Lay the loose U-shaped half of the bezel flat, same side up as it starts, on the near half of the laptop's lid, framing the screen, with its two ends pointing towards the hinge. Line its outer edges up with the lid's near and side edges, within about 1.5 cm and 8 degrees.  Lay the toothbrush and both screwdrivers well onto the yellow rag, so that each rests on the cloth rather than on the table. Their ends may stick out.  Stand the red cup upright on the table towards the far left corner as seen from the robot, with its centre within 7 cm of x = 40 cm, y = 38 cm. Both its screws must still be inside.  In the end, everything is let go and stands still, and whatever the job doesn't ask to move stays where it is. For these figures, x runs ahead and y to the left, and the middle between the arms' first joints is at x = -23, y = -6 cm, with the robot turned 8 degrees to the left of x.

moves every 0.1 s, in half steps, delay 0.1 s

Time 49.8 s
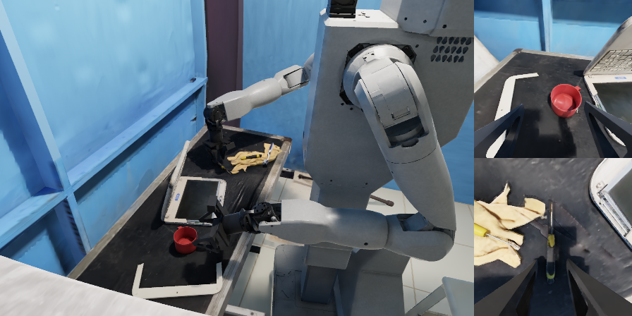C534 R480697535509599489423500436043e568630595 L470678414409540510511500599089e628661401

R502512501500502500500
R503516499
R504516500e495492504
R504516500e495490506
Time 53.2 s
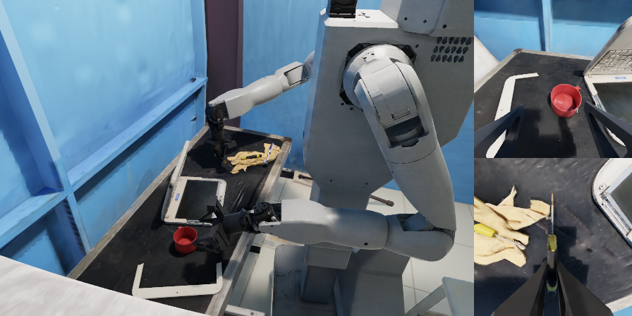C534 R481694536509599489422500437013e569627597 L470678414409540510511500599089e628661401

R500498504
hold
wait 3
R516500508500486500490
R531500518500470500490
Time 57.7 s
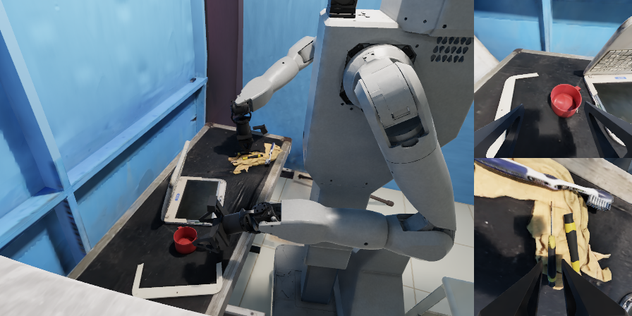C534 R511693552516599500505499400028e584602614 L470678414409540510511500599089e628661401

R489406546503520504500
R492408554502524501500
R493442539502516501500
R494478520504506502500
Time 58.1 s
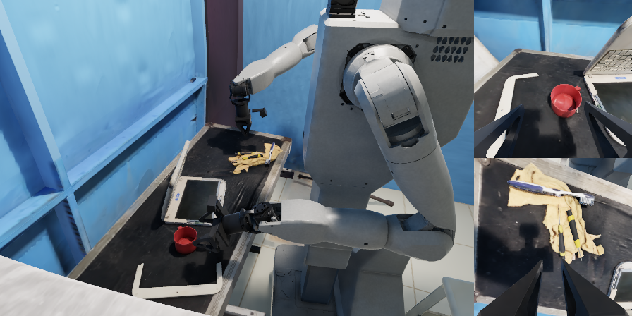C534 R509675559515599498493499400028e588592618 L470678414409540510511500599089e628661401

hold
R506506492
R502502496
hold
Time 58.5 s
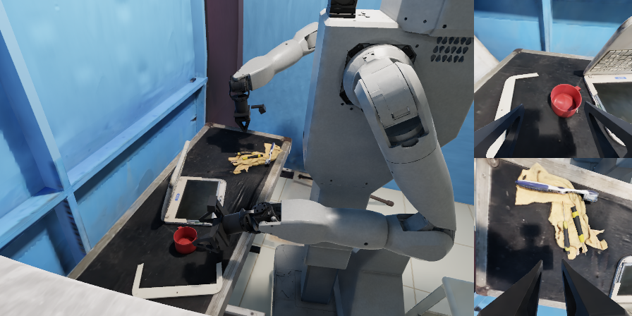C534 R508673561514599499492501400028e589590618 L470678414409540510511500599089e628661400

hold
L498498495491514500471
L498498487482528500471
L496498478475534500483
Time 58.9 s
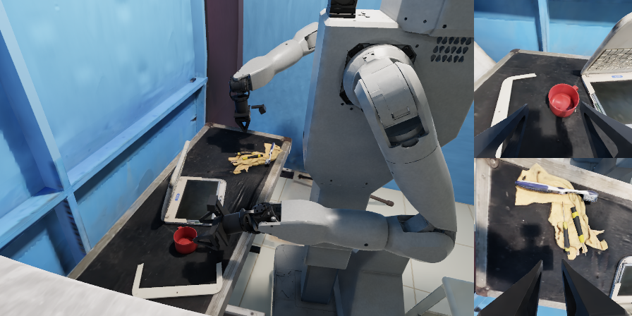C534 R508674561514599499491501400028e589590618 L470678415410540516517501598067e627661396

L493496469474534502500
L495498479477536501500
L495498479475536500500
L495498479475534500500
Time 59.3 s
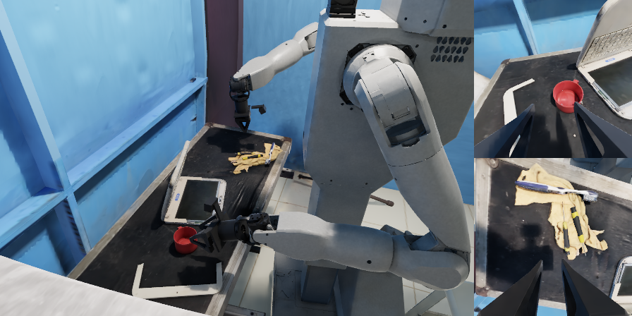C534 R508674561514599499491501400028e589590618 L469677411415543530540516590058e622658375

L494498477474534502500
L494498477475536500500
L494498477475536500500
L492498476477534501500
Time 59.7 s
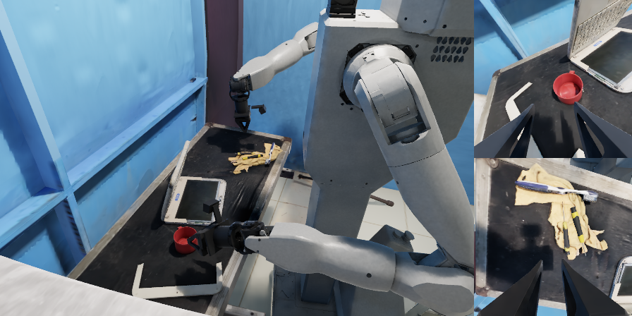C534 R508674561514599499491501400028e589590618 L469677408424549543560528575058e615652355

L493500478477534501500
L492498480477534501500
L491498477476534503500
L491498477476534503500
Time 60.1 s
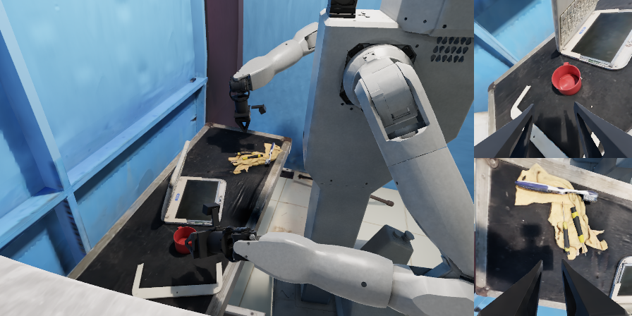C534 R508674561514599499491501400028e589590618 L469678405435555553575538553058e607643339

L493500478475534500500
L492500480475536500500
L491498482477536501500
L489500478477534501500
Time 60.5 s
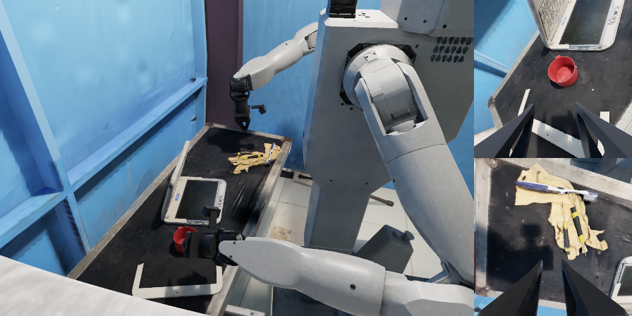C534 R508674561514599499491501400028e589590618 L468678402448563558585545527058e596634328

L489500478477534501500
L491500479476534503500
L488498480476534503500
L490500481477534501500
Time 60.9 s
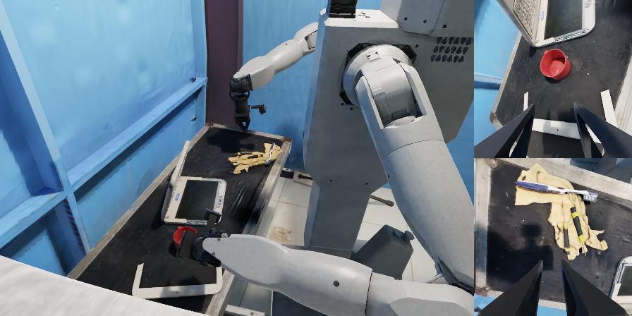C534 R508674561514599499491501400028e589590618 L468679399462572559588547499058e586626320

L488500480477534501500
L485498476478534504500
L483498477478534504500
L482502475478532502500
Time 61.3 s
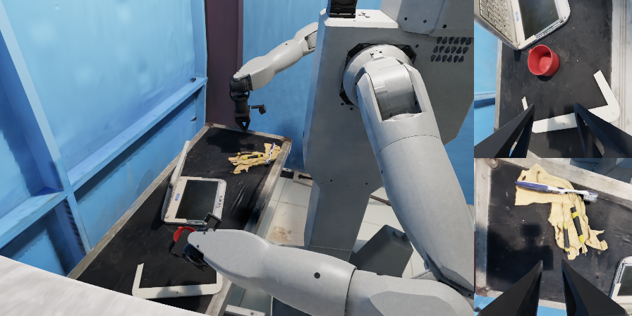C534 R508674561514599499491501400028e589590618 L468681396476580555584545470058e576619316

L480502474478532502500
L478504473478532504500
L479506475478534504500
L480508478478534502500
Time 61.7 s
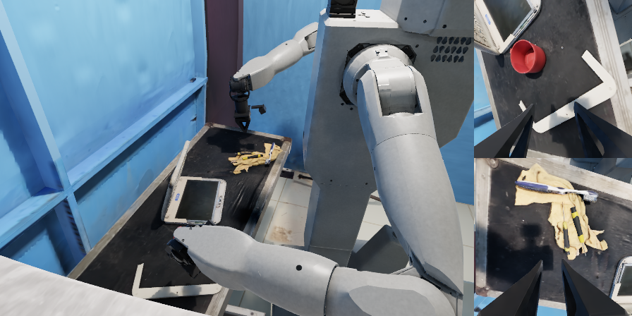C534 R508674561514599499491501400028e589590618 L466683392488588547574539445058e567618316

L479508480480532503500
L478510482480532503500
L481514485480532503500
L482518491481532501500
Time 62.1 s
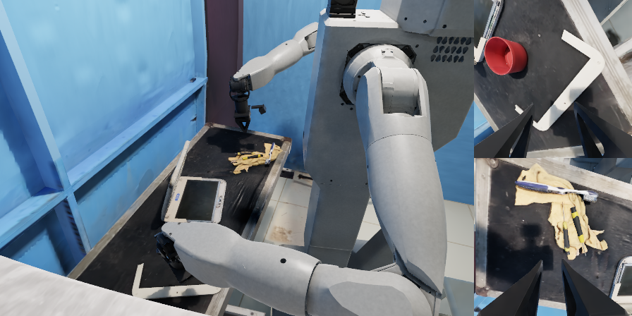C534 R508674561514599499491501400028e589590618 L464687387498594534557529423058e560619318

L483518493481532501500
L481518493480532503500
L481520493481532501500
L484518492484530501500
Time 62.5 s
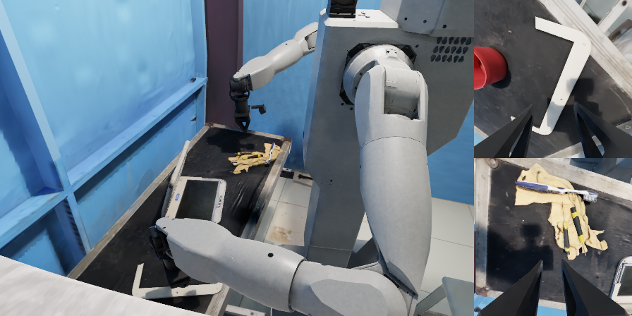C534 R508674561514599499491501400028e589590618 L462691384504598519537516408058e555622322

L485516494486526502500e471496508
L488512496487520502500e472488501
L488500496495512502500
L481492485494510503500
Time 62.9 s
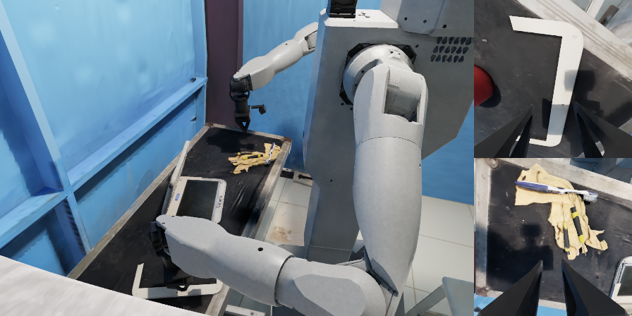C534 R508674561514599499491501400028e589590618 L462696385507599510520508402058e550623324

L486504484489512503500
L489510487487516502500e479484498
L495514493489518499500e474480498
L491500495496510500500
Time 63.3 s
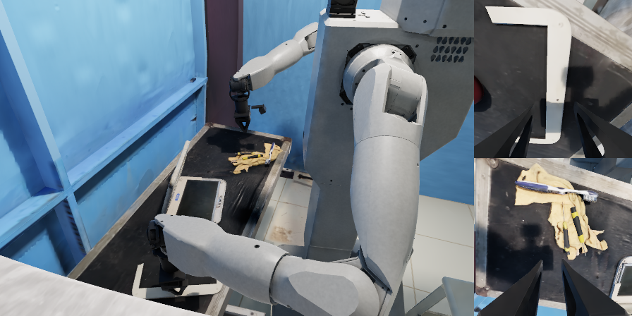C534 R508674561514599499491501400028e589590618 L461699383507600503510502401058e548623324

L481484485
L487488486
L497498492
L500502496
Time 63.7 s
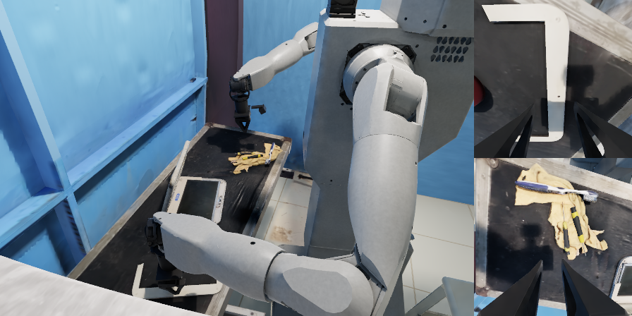C534 R508674561514599499491501400028e589590618 L459697382506600502508501400058e545621324

L498500495
L497498496
hold
hold
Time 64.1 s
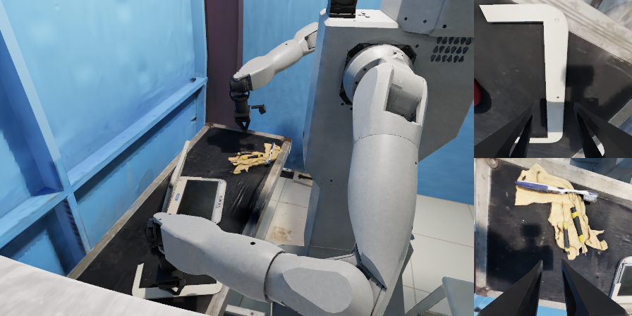C534 R508674561514599499491501400028e589590618 L459697382506600501508501400058e545621324

hold
L499506497499500497500
L498512495500500496500
L497512496500500496500
L497512501501500494500e480484499
L499512506503500495500e476482499
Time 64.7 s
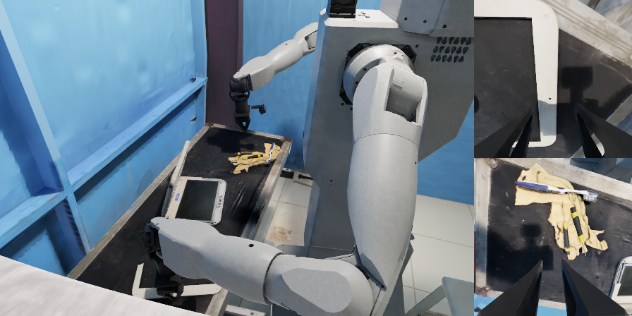C534 R508674561514599499491501400028e589590618 L459700379508600499508499400058e545621324

L493506505
L483498493
L491506495
L499512502e485486499
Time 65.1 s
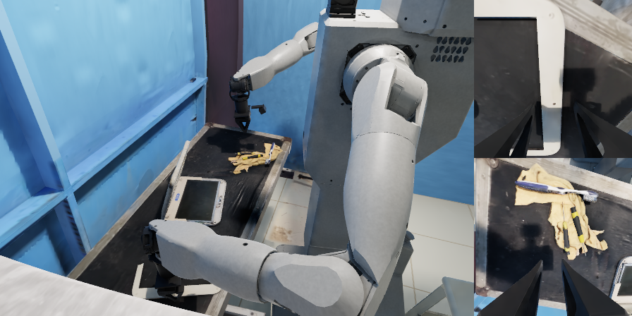C534 R508674561514599499491501400028e589590618 L459702380510599501508500400058e542619325

L502512505e483482498
L494502499
L488498496
L498506499
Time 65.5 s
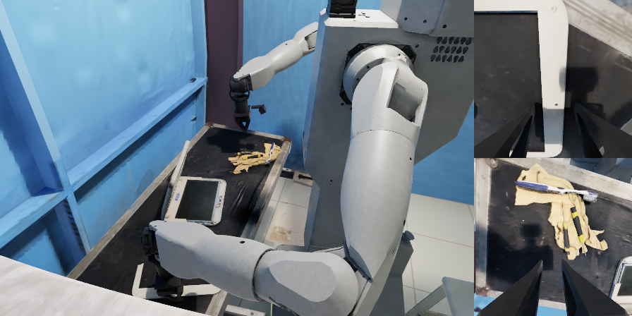C534 R508674561514599499491501400028e589590618 L458703381510600501508501400058e540617324

L501510503e487488500
L503510504e485484499
L500500500
L500500500
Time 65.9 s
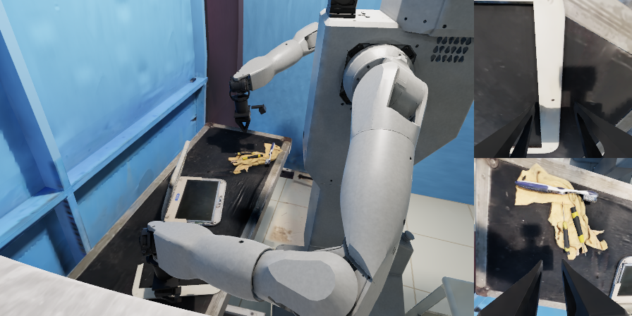C534 R508674561514599499491501400028e589590618 L456702380508600501509500400058e540616324

L504502505
L498498504
L499500506
L501498507
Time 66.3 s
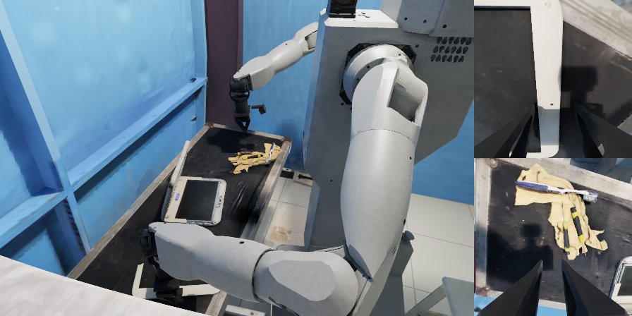C534 R508674561514599499491501400028e589590618 L458704379510600500508499400058e540616324

L501498507
L502498505502500501460
L501500507502500501460e496492498
L500500504500500500460
L500500500498500499476
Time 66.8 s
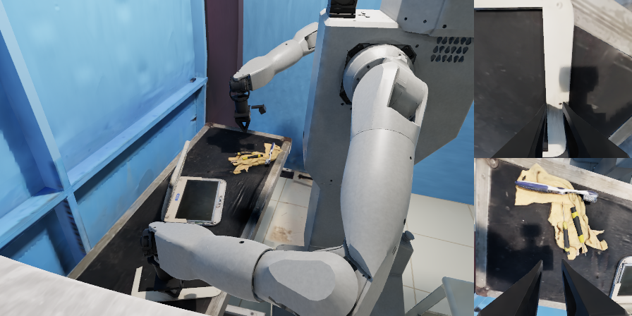C534 R508674561514599499491501400028e589590618 L458703380509600501508501400015e540616324

L497498501500500500494
L502502505
L504504505
L503502504
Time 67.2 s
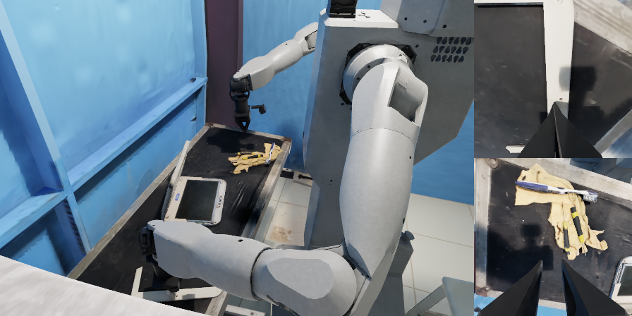C534 R508674561514599499491501400028e589590618 L457702380509600501508500400000e539615324

L501480503
L499458502
L501430503
L497410505
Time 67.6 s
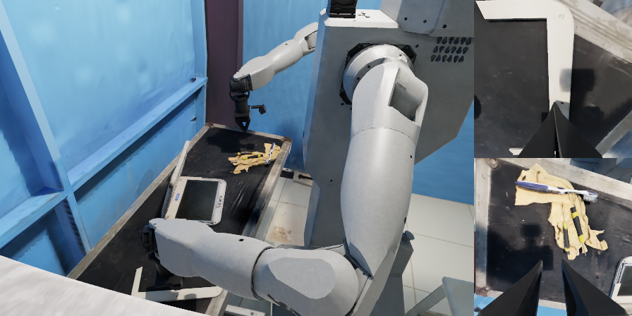C534 R508674561514599499491501400028e589590618 L459700381511599501508500400000e539614323

L491434504
L491470500e493478492
L497496496e496488495
L503502495
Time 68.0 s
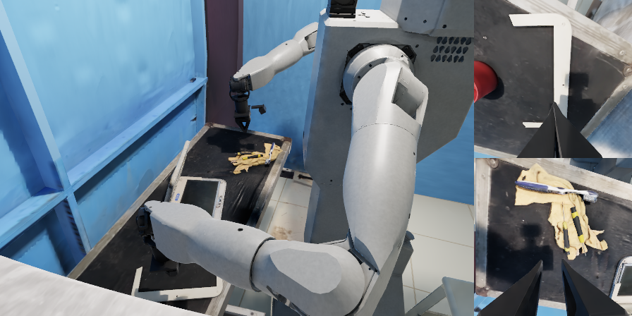C534 R508674561514599499491501400028e589590618 L458689383509600502508501400000e539609320

L498498495
L497496496
L497498496
L499500497
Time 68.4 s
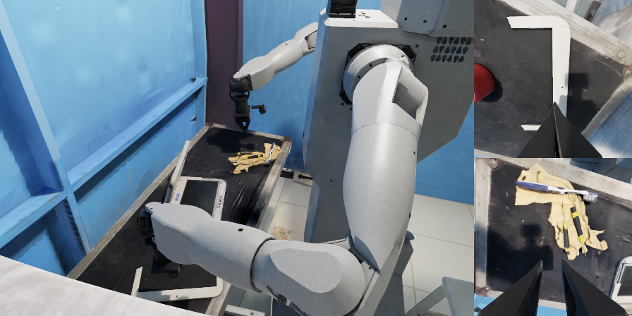C534 R508674561514599499491501400028e589590618 L458689382510600502508501400000e539608320

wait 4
L499510497500498500540
L501520494500498500540
L502528492500500500540
L505530496501500498528
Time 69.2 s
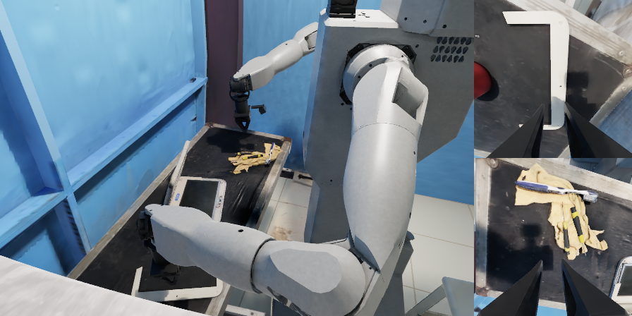C534 R508674561514599499491501400028e589590618 L457690381508600501509501400035e539608320

L506528497499500497515
L504524497501500498506e493494501
L502520505e490492502
L499514502
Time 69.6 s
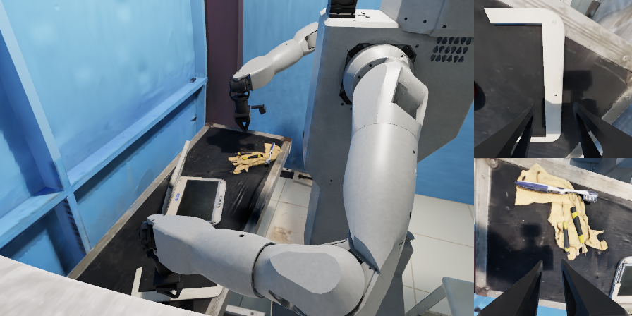C534 R508674561514599499491501400028e589590618 L460697379511599501509500400056e539609320

L483502498
L489506499
L499512502
L501508503
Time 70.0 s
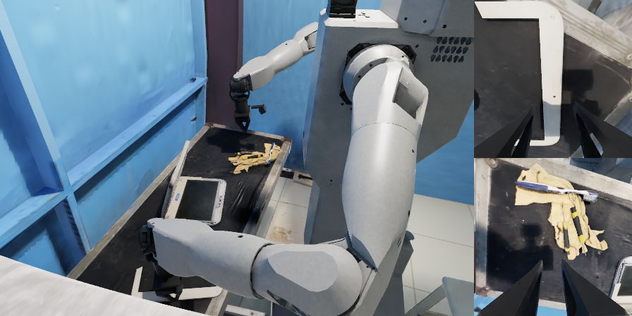C534 R508674561514599499491501400028e589590618 L458698378510600501510500400056e539608320

L500504504e492494503
L499502506e490494502
L497498505
L488490505
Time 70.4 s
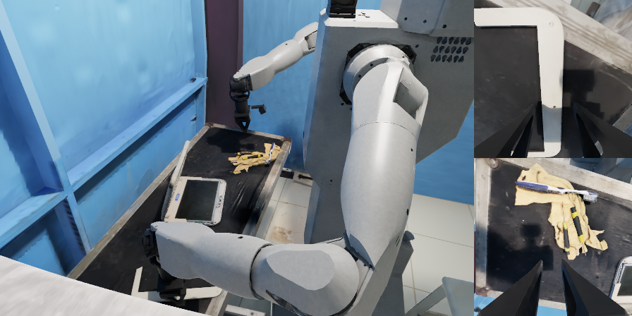C534 R508674561514599499491501400028e589590618 L461701378511599501509500400056e538608320

L492494507
L502502505
L504504502
hold
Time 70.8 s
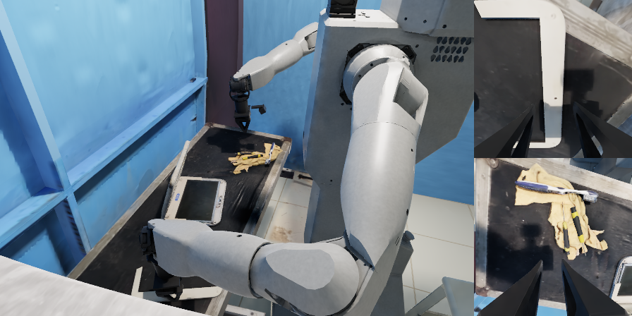C534 R508674561514599499491501400028e589590618 L459699378510599502509501400056e538608320

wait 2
L500506500
L500512500
L500516500
L500516504
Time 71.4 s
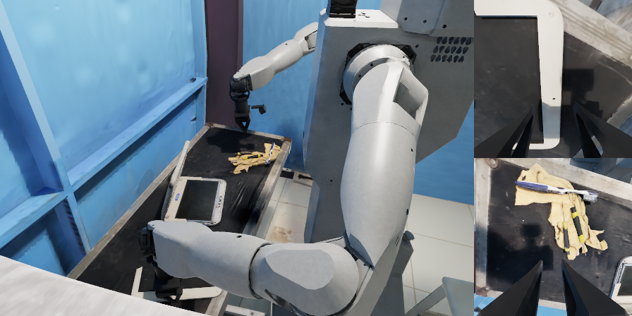C534 R508674561514599499491501400028e589590618 L458700377510600501510500400056e538608320

L501512507
L503510508e487492502
L503510506e488488501
L497504501
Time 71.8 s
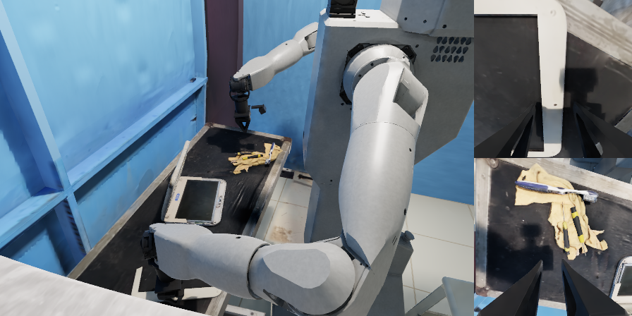C534 R508674561514599499491501400028e589590618 L460703378511599501509500400056e537608321

L487494500
L496500498
L500502500
L500504500
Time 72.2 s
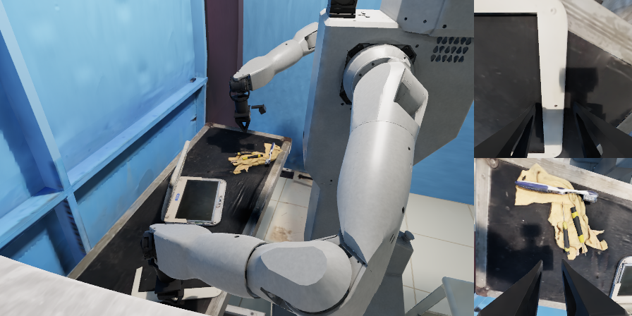C534 R508674561514599499491501400028e589590618 L459703378510599501509501400056e536607321

Le491488500
L500504500e489486499
L493496501
L493496501
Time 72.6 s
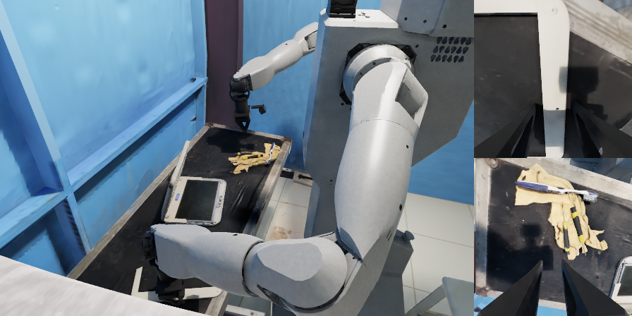C534 R508674561514599499491501400028e589590618 L459704379510599501509500400056e535606321

hold
L500504500
L500504500
L500504500
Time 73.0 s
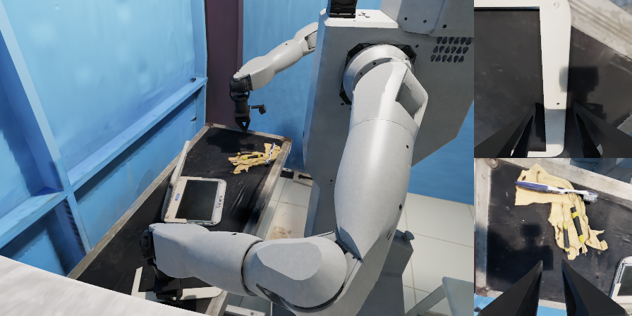C534 R508674561514599499491501400028e589590618 L458703379509600502509501400056e535606321

L502504501e491488500
L503504499e489486499
L500502500
L498502499
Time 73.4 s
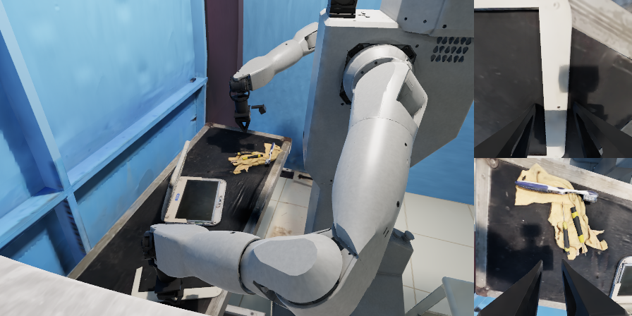C534 R508674561514599499491501400028e589590618 L458704379509600502509501400056e533604321

L504506497
L505508498
L504506500
L504506500
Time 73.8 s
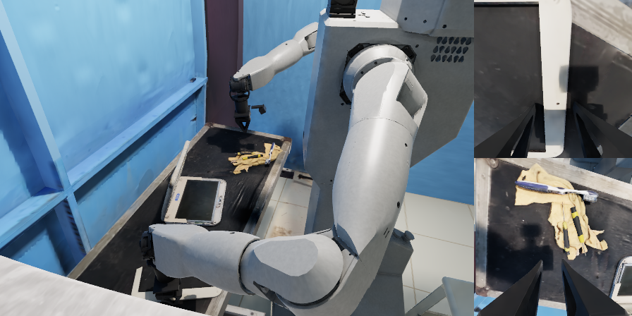C534 R508674561514599499491501400028e589590618 L457704379509600502510501400056e533604321

L504506500e491488500
L504504500e491488500
L500500500
L500500500
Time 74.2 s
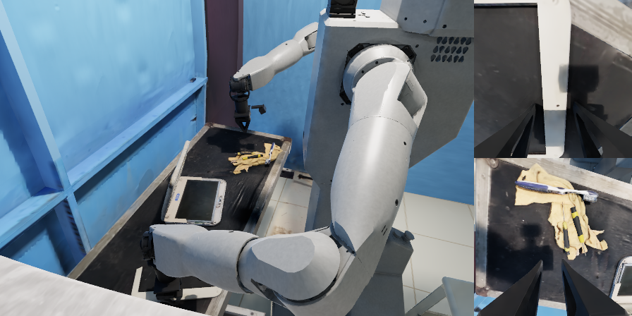C534 R508674561514599499491501400028e589590618 L458705379509600501509500400056e533603321

hold
hold
hold
hold
L502498501
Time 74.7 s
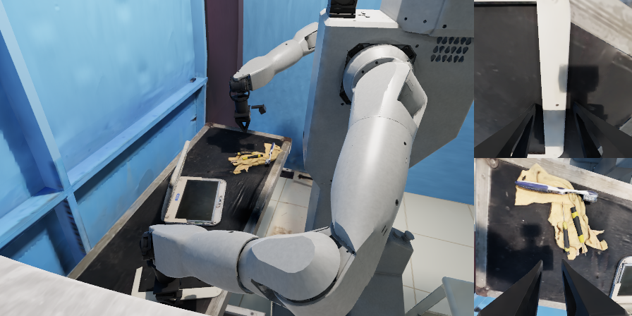C534 R508674561514599499491501400028e589590618 L458705379509600501509500400056e533603321

L502498501500500500460
L502498501500500500460
L501500498500500500460
L501500498500500500468
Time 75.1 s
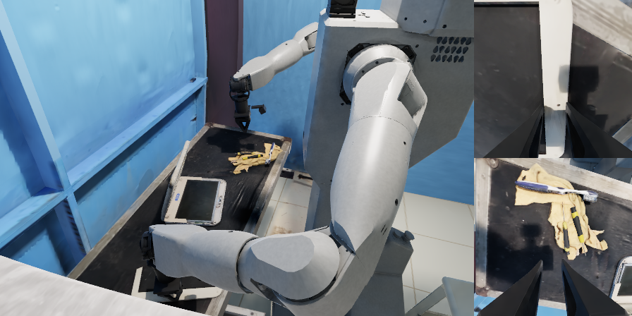C534 R508674561514599499491501400028e589590618 L458705379509600502509501400032e532603321

L501500498500500500468
L501500498500500500468
L501480498
L501460498
L500430504
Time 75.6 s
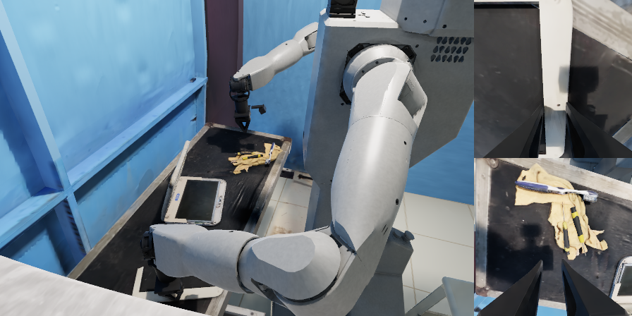C534 R508674561514599499491501400028e589590618 L459704379511599501509501400032e533602321

L494408508
L489432508
L490470502
L496496498
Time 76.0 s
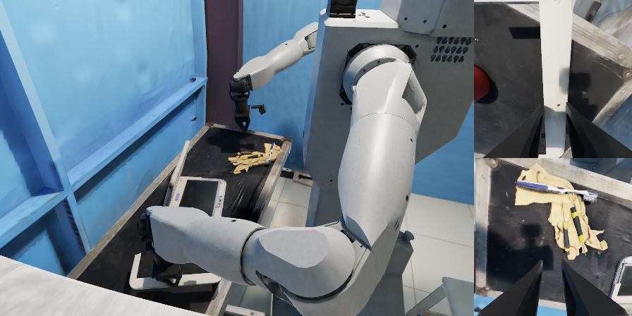C534 R508674561514599499491501400028e589590618 L458690381509600502509501400032e534597318

L505506498
hold
L496498498
L496496498
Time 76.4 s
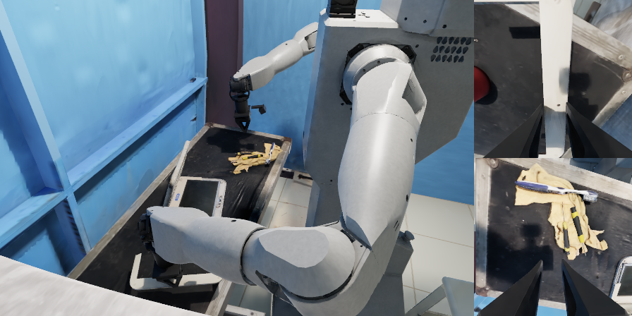C534 R508674561514599499491501400028e589590618 L459691381510599502509501400032e534597318

L498498499
L498498499
hold
L511482526499484502490
L524464553500470500490
L532462578503466499490
L527470577504466500490
L516482551502478501490
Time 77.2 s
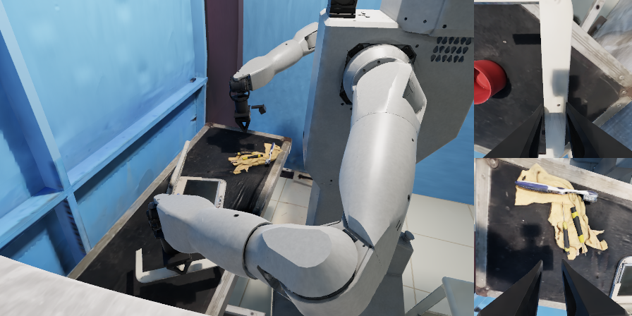C534 R508674561514599499491501400028e589590618 L463686389509600503530500405032e534597318

L517490554504480500490
L521492567504472500490
L519494559504480500490
L520496565504482500490
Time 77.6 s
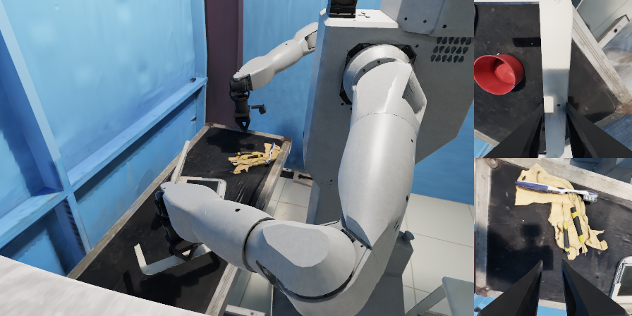C534 R508674561514599499491501400028e589590618 L465682397506600506548502412032e533597318

L522502570504472500490
L520504556505480498490
L524502567507482499490e491532518
L523502573506470501490e492536520
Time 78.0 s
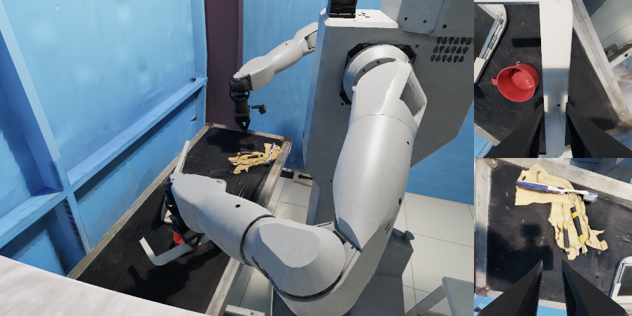C534 R508674561514599499491501400028e589590618 L467682407504600509561504421032e531600321

L522508557504480497490
L534510565505482496490
L526504572505470498490
L520500558504480500490
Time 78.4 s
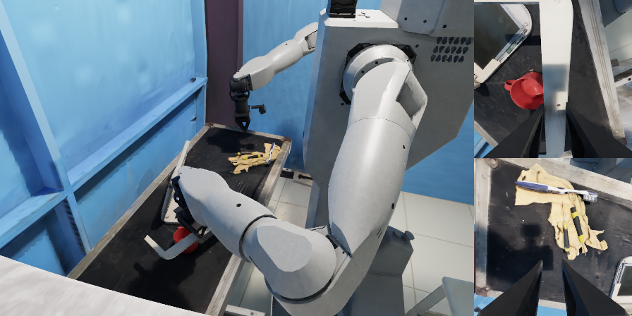C534 R508674561514599499491501400028e589590618 L470682416502599511576506435032e530605323

L522500566507482499490
L522500570506472501490
L520502560504480500490
L527502568505484498490
